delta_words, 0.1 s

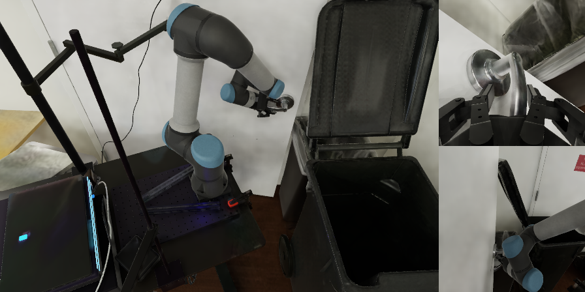R 263 906 1043, 80 53 29, -16 65 -74, 45. Camera 1014, 0 75 66, 100 0 0

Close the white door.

R right 2 up 1 away 13 ccw 1 open 1
